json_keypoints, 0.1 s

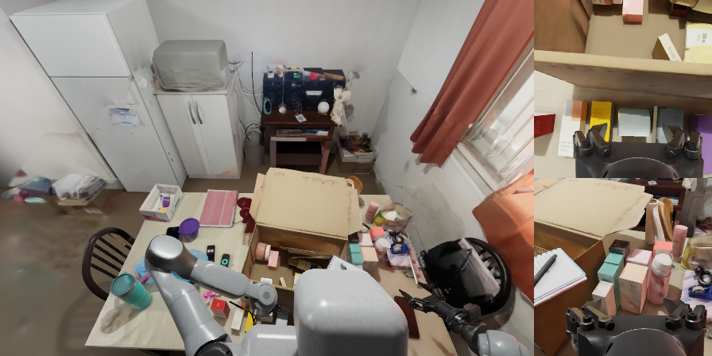R 294 -456 305, 75 30 -60, 36 -93 -2, 89. L 239 105 155, 20 -1 -98, -7 -100 -1, 79. Camera -67 71 1271, 70 4 -72, 5 -100 -2
{"right": {"points": [204.4, -491.7, 376.2, 274.2, -404.9, 305.7, 313.5, -506.9, 303.7]}, "left": {"points": [215.3, 105.8, 272.9, 235.1, 55.7, 154.8, 242.5, 154.3, 155.6]}}

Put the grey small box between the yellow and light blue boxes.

{"left": {"points": [212.8, 105.3, 294.5, 232.9, 54.6, 176.6, 240.6, 153.5, 177.2]}}
